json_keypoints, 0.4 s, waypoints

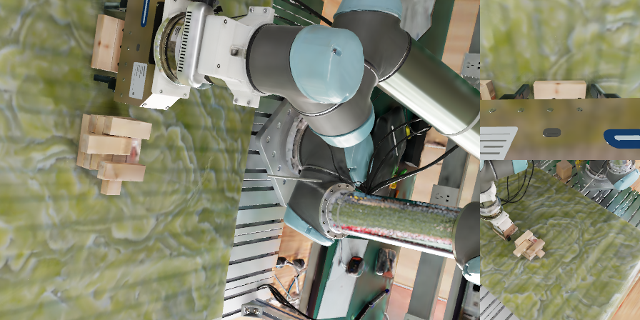R 573 -116 16, -1 0 -100, -1 -100 0, 90. Camera 1069 -63 640, -80 10 -59, -59 -17 79
{"arm": {"points": [574.1, -116.1, 135.6, 573.7, -61.4, 15.5, 573.0, -171.2, 15.6]}}

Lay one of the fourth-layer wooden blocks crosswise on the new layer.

{"arm": {"points": [573.7, -114.6, 149.1, 572.8, -59.7, 29.0, 573.5, -169.7, 29.1]}}
